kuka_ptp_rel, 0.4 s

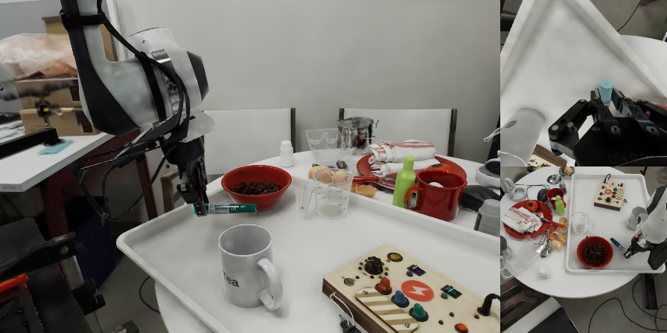R joints 14 40 1 -129 -58 171 118, 466 177 54, 13 -7 -99, 71 71 4, 22. Camera 159 -364 396, 58 72 -39, 76 -65 -6

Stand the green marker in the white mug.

PTP_REL {A1 -0.57, A2 -0.97, A3 0.73, A4 -0.57, A5 1.02, A6 -0.62, A7 -1.02}
GRIP(0.0)
